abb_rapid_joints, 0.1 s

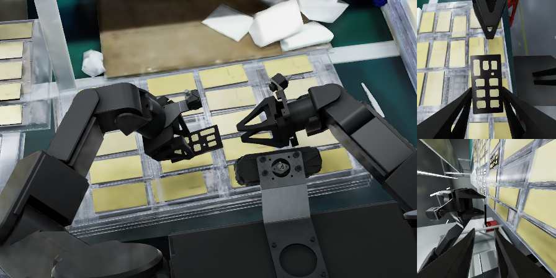R joints -35 24 38 -73 -114 -7 67, 476 -49 124, -2 96 -26, 2 -26 -96, 35. L joints 47 -22 -44 68 49 -63 -59, 481 64 105, 3 -62 -79, -100 -2 -3, 53. Camera -355 150 1170, 62 -10 -78, -16 -99 0
T_ROB_R: MoveAbsJ [-34.9,24.2,37.8,-73.3,-113.7,-6.7,66.8], vmax, fine, tool0;
T_ROB_R: g_MoveTo 34.7;
T_ROB_L: MoveAbsJ [47.1,-22.3,-44.0,67.7,49.0,-62.7,-58.5], vmax, fine, tool0;
T_ROB_L: g_MoveTo 53.0;

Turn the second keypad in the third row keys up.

T_ROB_R: MoveAbsJ [-34.3,25.4,37.0,-74.8,-115.1,-7.8,67.0], vmax, fine, tool0;
T_ROB_R: g_MoveTo 36.1;
T_ROB_L: MoveAbsJ [53.1,-18.6,-46.0,56.2,44.0,-66.5,-56.7], vmax, fine, tool0;
T_ROB_L: g_MoveTo 45.9;
